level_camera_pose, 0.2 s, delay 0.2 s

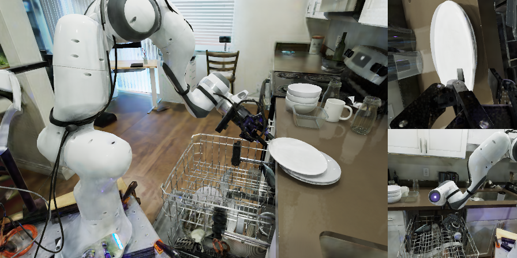R 281 426 684, 70 49 -53, -38 87 30, 37. Camera 489, 0 48 88, 100 0 0
R570606421570549447462587530037

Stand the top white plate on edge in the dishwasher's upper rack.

R574609419569551449460586532036
